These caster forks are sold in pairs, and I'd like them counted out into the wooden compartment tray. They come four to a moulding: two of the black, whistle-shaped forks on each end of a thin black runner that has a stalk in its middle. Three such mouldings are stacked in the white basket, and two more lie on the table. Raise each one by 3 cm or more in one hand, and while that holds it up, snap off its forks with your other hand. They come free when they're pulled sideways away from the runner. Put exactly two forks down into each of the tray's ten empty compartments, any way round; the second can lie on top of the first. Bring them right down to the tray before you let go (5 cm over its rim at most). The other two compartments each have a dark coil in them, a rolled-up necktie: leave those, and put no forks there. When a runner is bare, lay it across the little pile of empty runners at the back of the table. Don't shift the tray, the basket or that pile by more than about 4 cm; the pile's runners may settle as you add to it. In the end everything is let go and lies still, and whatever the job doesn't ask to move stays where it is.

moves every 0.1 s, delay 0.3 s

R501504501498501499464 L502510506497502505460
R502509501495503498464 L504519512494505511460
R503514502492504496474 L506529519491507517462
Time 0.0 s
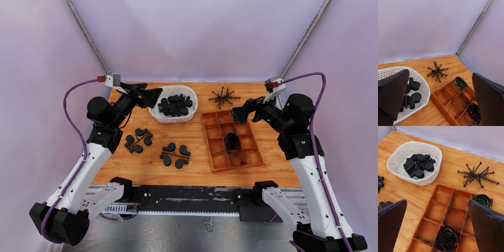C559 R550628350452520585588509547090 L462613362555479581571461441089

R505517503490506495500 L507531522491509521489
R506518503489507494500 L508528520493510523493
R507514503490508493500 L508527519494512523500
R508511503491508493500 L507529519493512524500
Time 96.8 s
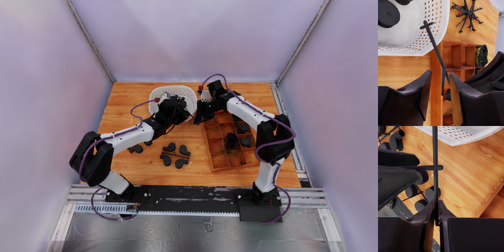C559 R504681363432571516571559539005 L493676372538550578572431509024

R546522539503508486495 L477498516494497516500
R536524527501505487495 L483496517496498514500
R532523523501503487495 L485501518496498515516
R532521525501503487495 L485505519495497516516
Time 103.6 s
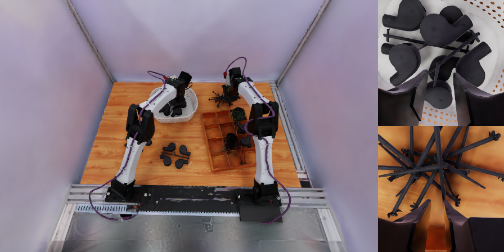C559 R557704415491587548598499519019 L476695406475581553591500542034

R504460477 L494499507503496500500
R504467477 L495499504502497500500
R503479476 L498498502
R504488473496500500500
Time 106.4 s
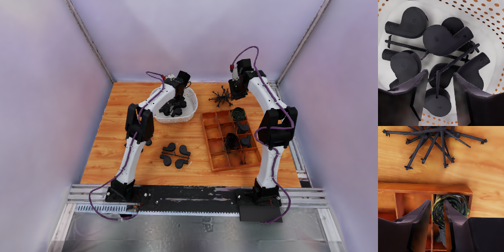C559 R560681400492586550598499518019 L474695409474579555589497546034

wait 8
L500500499500500500466
L500500499500500500466
L500500499500500500479
hold
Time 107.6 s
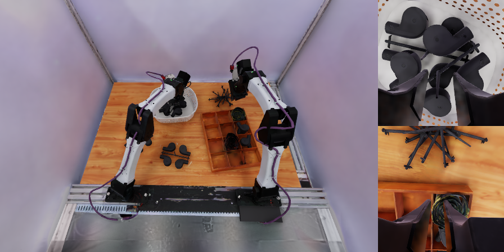C559 R560682400492587549598499518019 L474695409474579555589497546027

hold
hold
hold
R500502500
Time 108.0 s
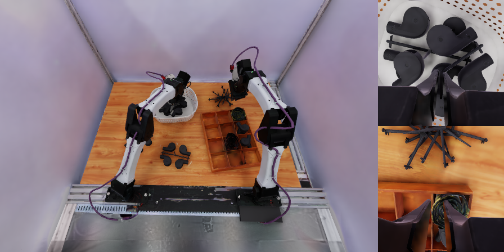C559 R560681400492587549598499518019 L473695409473579555589498546004

R494500493502498502535 L501485500
R489498487504497504535 L501470500
R488498485504496504525 L501465500
R483486482508495505500 L501455499499500496496
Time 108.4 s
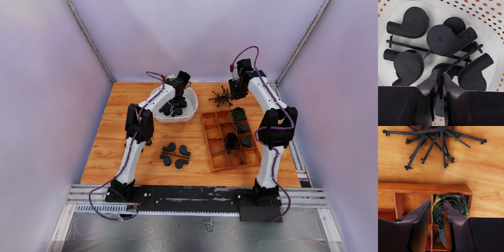C559 R560681400492586550598499518024 L473695409473579555589498546004

R480472486513495506500 L500459493495500493497
R480470487514495506500 L498468488492501493496
R474469483515493508500 L495479482487500489497
R469473479516492509500 L490490474482500485496
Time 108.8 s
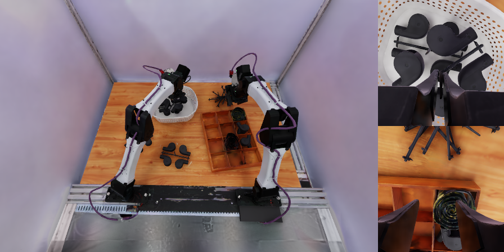C559 R559686395489587547598502520054 L474683409475579557589495546004

R466477472516491510500 L489496469479500481496
R464475471517491511500 L490498466477501479497
R463471474519491512500 L494491466479501476497
R464471475519491512500 L499480466482501474496
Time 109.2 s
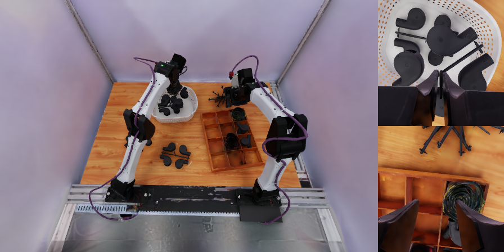C559 R554682389482582554597505525054 L474672405486584552588487545004

R464473474518491513500 L502472466484501472497
R464475474517491513500 L503468466486501471496
R464476473517492513500 L505467467486501471496
R464476472517492513500 L507469468486501471497
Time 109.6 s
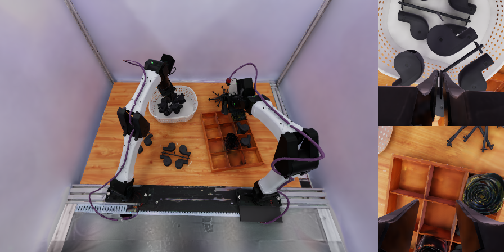C559 R546678379471573562593508535054 L470675397502595531585483549004

R465476471517492513500 L512470471486501470497
R466475471516492514500 L513473468484502470496
R467475471516492514500 L515472466484502470497
R467476470516492514500 L516469466484502470497
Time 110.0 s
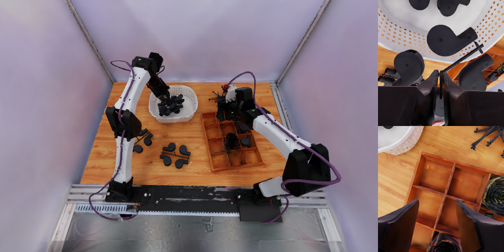C559 R537675370460562567589510544054 L469669389523596517579471554004

R467478469516491514500 L518466465485502469497
R467478469515491514500 L519463467486502469496
R469478469515492514500 L520464466485502468496
R469477469515492514500 L521463468486502468497
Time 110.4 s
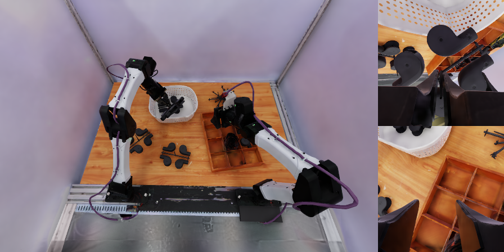C559 R529671361449549571584512553054 L471667380544590501571464560004

R470478468515493513500 L522463469486502467496
R472478469515494513500 L523462470486501467497
R474478470515495514500 L524460472487501466496
R476479471515495514500 L524459473487500466497
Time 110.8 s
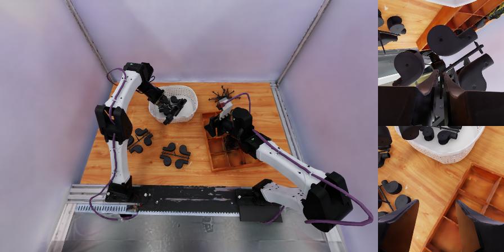C559 R519667351437535569576513563054 L475664371562577487563460567004

R484482481511498512500 L519462482492500472497
R486481483510498511500 L519463484493500473496
R488482484510499511500 L518464485494500474497
R487484481509498510500 L518465482493500475497
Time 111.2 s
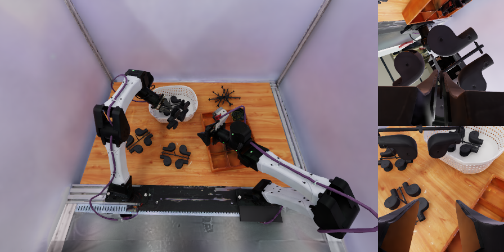C559 R510664341428522566569511572054 L480660362577559476553459574004

R490488484507499509500 L515468487495500479496
R494487489506500508500 L513468491497499480496
R496489491506501508500 L511469494497499481497
R496491489506500507500 L510471493497499482497
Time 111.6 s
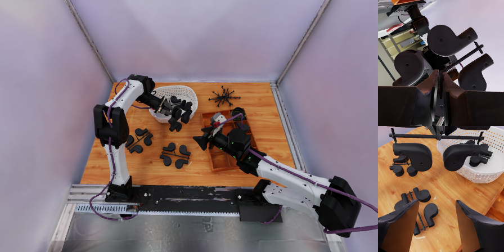C559 R505661336424513564565509576054 L484657357585545472547459578004

R495492488505499507500 L510471493497499483497
R496491489505499507500 L509472493497499483497
R497491490505500507500 L508472493497499483497
R497492489505500506500 L508472494497498484497
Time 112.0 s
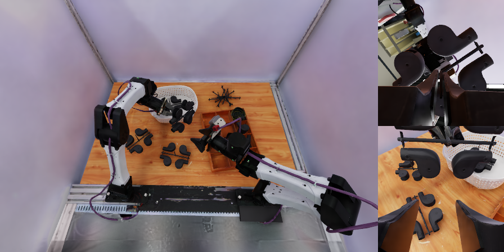C559 R503660334423508563563509577054 L486655355588536470544458579004

R498494491504500505500 L507473496497498485496
R500495493503500505500 L505474498498498487497
R502496496503501504500 L504474501499498488497
R503498496502501503500 L503476501498498489497
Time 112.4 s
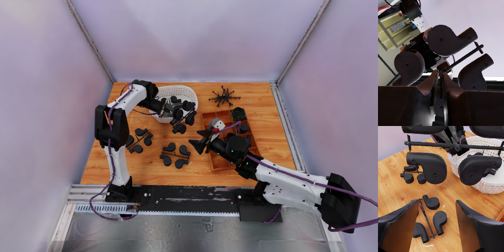C559 R501658332421503562562508578054 L488654353590530469542458581004

R503499496502501503500 L503477501499498490497
R503499496502501502500 L503477501498498490497
R502498497 L503479501499499491497
R501496498 L502483501498499492497
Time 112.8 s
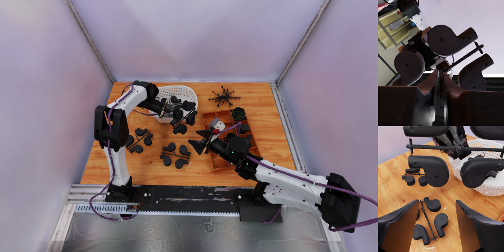C559 R501657331421501562562508578054 L488653352591527469540457581004

R501496500 L502488501498499495497
L501491501499499497496
L500495501
L500497501
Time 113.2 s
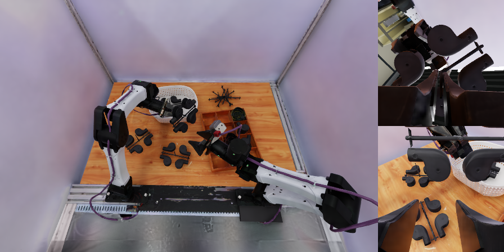C559 R501657330422499562562508578054 L489650352593521470537455582004

hold
hold
hold
hold
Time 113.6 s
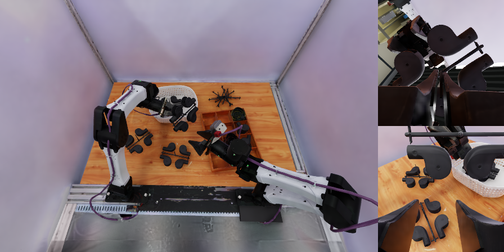C559 R501656330422498562562508578054 L489648352594519471535455582004

hold
hold
hold
hold
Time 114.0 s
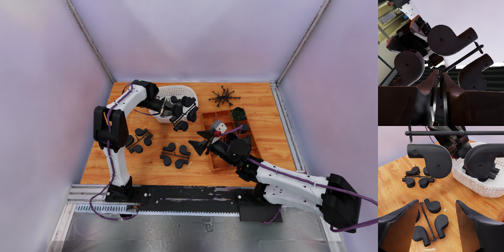C559 R501656330422498562562508578054 L489648353594519471535455582004

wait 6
R491499508499499500500
R484496514
R482494516
R481482517501498503500
R484472516503499506500
R484471515503499507500
R485474514503499506500
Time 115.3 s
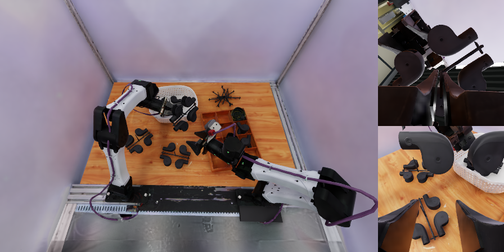C559 R498661333421505562562508578054 L489647353594519471535455582004

R488477512502499505500
R489477512502500505500
R490478511502500505500
R489480511502500505500
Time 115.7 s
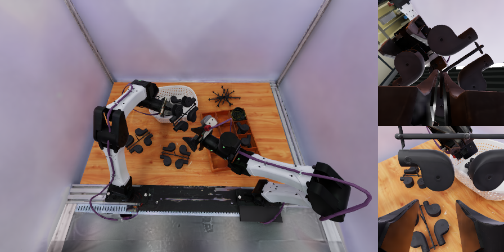C559 R494658336421504561561508579054 L489648353594519471535455582004

R490483511502500504500
R492483509502500504500
R494482508502500505500
R496481506502500505500
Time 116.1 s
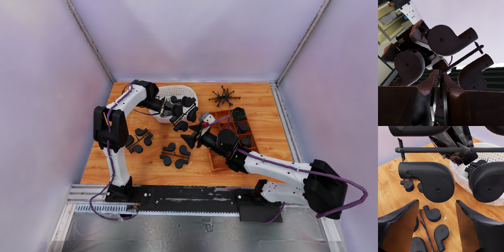C559 R492657338421503561561508579054 L489648353594520471535455582004

R496482506502500505500
R496482506502500505500
R496482506502500505500
R497484505502500504500
R498490503501500503500
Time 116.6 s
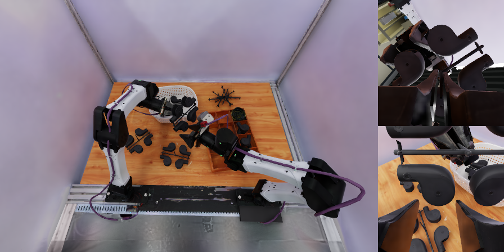C559 R491656338421503561561508579054 L489648353594520471535455582004

R499497501
hold
hold
hold
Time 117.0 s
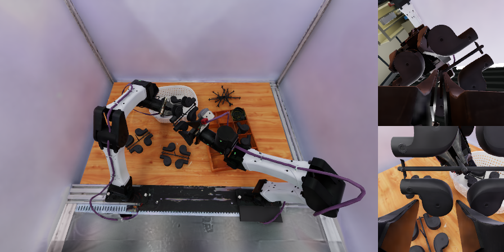C559 R491652340421499561561508579054 L489648353594520471535455582004

hold
hold
R500501500500500500460
R500500500500500500460
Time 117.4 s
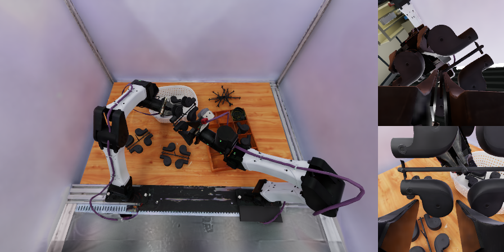C559 R490652340421499561560509579054 L489648353594520471535455582004

R500501500500500500460
R500501499500500500461
R500501499500500500461
R500501499500500500461
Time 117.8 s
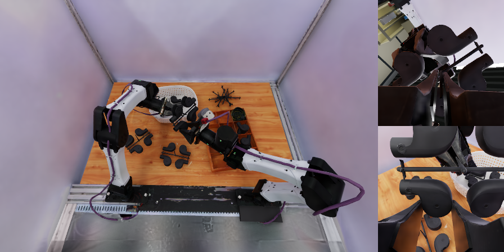C559 R490652340421499561561509579040 L489648353594520471535455582004

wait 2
R502514492
R503527484
R504528484
R505538480
R504546477497499496490 L497497504
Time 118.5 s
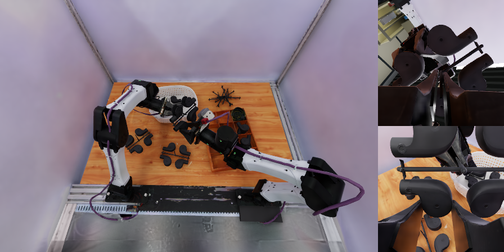C559 R491652340421498561561509579040 L489648352593520470536455582004

R516553475495497490490 L496497505499498498496
R527555474493494484490 L494495507498497497496
R526549475493492482490 L492494509497496497496
R532530482495491483490 L495495506497497497497
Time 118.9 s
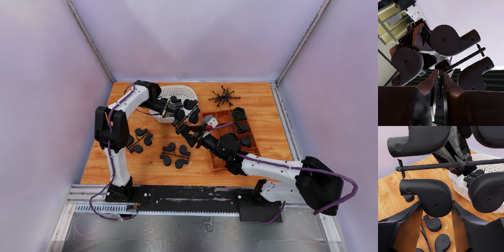C559 R493656337424491564563510577040 L491649350592522467540454579004

R538521490496492482490 L500497501497499498497
R544527492494492479490 L502498498497501499497
R546533488492490476490 L502500498
R545538484490488474490 L502501498
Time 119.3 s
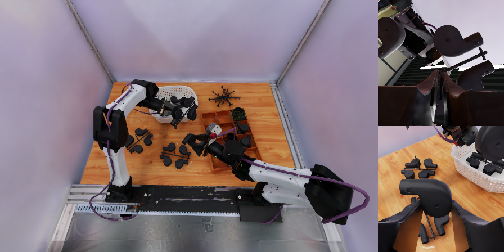C559 R500665332420503560560507580040 L489648353593521471536453581004

R542537483489487475490 L502504498
R542529483490486476490 L502506499
R542524481491485477490 L501506500
R541522480491485479490 L501506501
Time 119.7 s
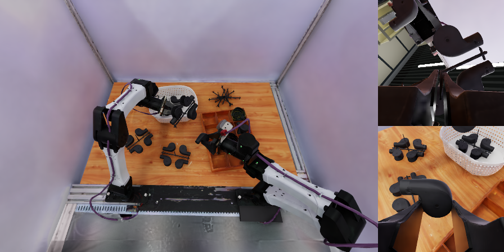C559 R515668333420518557558501581040 L489646352594519471535455582004

R541522478491484479490 L501505501
R541522476490484480490 L501505501
R539521476490484481490 L501503500
R540522475489484481490
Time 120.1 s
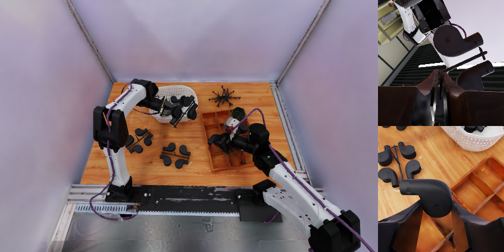C559 R530672334422536552554495584040 L489647352594519471535454582004

R540522473489483482490
R538519473489483483490
R538518473490483484490
R537517472490483485490
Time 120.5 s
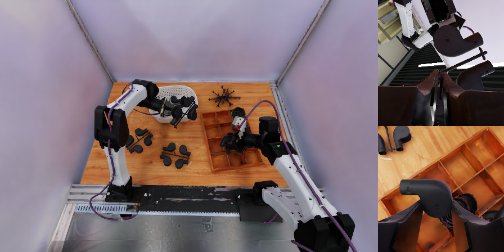C559 R544676334428553544547491588040 L489648353593519470536455582004

R536516473490484486490
R537517474490485485490
R537518475490486484490
R536517476490487485490
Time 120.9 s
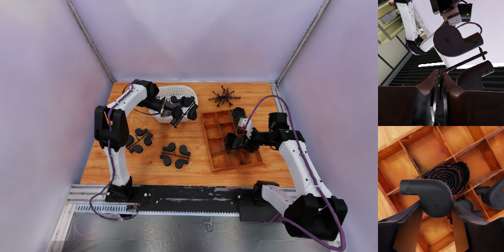C559 R558680333435568535538489592040 L489648353593519470536455582004

R526513477491489489490
R518515478492490492490
R511516479492492495490
R507518480492493496490
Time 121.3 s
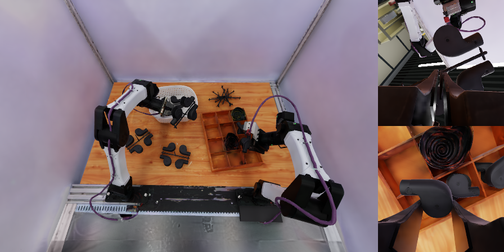C559 R571685331444579526529489595040 L489648353593519470536455582004

R505519479491495498490
R502519479491496499490
R502517481492497500490
R500515482493497500490
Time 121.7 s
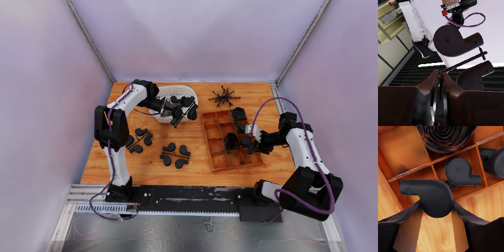C559 R576689331449583523523487597040 L489648353593519470536455582004

R500514482493497501490
R499514481492497501490
R499514481492497501490
R497512481492497501490
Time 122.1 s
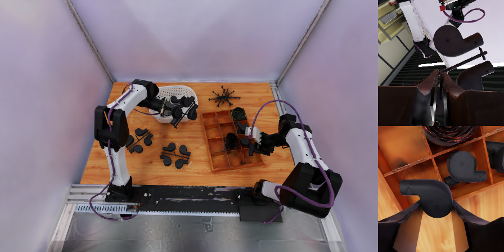C559 R578692330451585521521487597040 L489648353593519470536455582004

R495509481492497502490
R494507481492498503490
R493507481492498503490
R493506481492498503490
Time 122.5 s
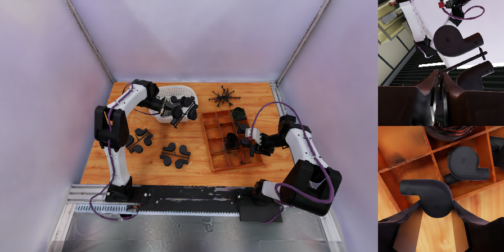C559 R580694330453586521520487597040 L489648353593519470536454582004

R493506481493498503490
R493505481493499503490
R494504484494499503490
R495501488495500502490
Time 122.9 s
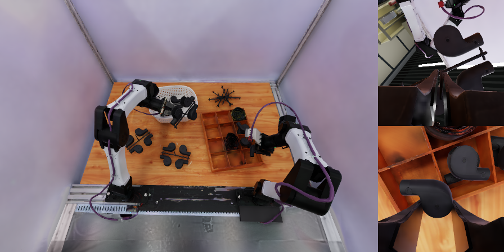C559 R580695330453586520519488597040 L489648353593519470536455582004

R497499492497500502490
R498499496
R499499498
hold
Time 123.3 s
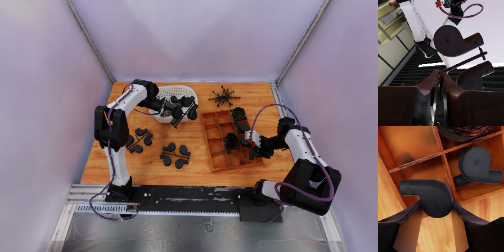C559 R579696327451586516518492598040 L489648353593519470536455582004

hold
R500499502
R500499502
R500499502
